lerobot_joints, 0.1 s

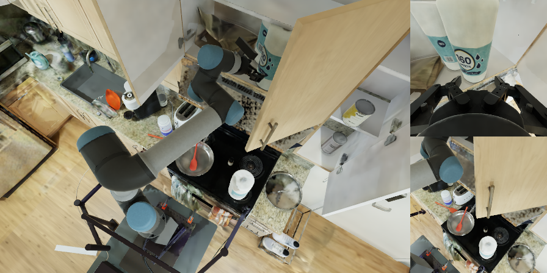R joints -201 -82 79 -140 -97 6, 695 -158 1134, 69 -40 -61, -51 -86 -1, 85. Camera 11 -308 1825, 40 23 -89, 49 -87 0
{"j1.pos": -201.0, "j2.pos": -81.9, "j3.pos": 79.2, "j4.pos": -139.5, "j5.pos": -97.4, "j6.pos": 6.2, "grip.pos": 100}

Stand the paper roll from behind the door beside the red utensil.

{"j1.pos": -198.8, "j2.pos": -78.3, "j3.pos": 74.7, "j4.pos": -137.6, "j5.pos": -99.4, "j6.pos": 7.7, "grip.pos": 100}
